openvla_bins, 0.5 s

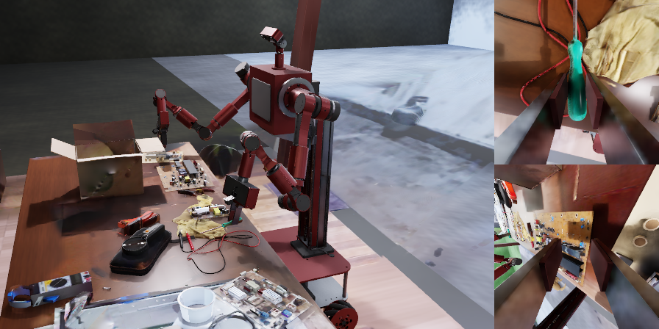R -423 -105 2454, 13 93 -34, -28 36 89, 32. L -49 199 1738, -23 96 18, -53 -28 80, 20. Base. Head 0 47. Camera 851, 0 -94 -34

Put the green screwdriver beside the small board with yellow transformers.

128 128 128 128 128 128 85 120 138 181 129 170 143 0 128 128 128 128 128
